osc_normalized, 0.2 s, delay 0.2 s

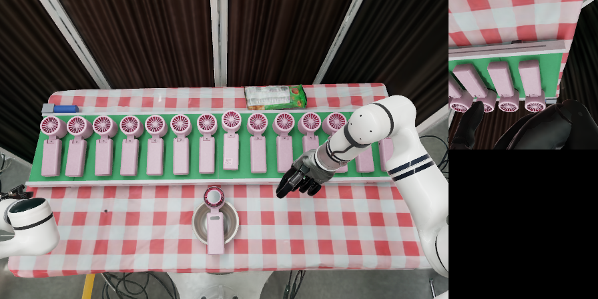R 371 -132 201, -36 89 -28, 40 -12 -91, 44, tips -30 95 116, -47 130 134, -42 84 79, -49 82 58, -69 84 49. L 359 516 185, 61 -9 -79, 10 99 -4, 85, tips 21 79 132, 35 150 141, 40 86 94, 46 86 65, 62 90 52. Camera 209 -6 889, 37 1 -93, 3 -100 0

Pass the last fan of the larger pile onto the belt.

done
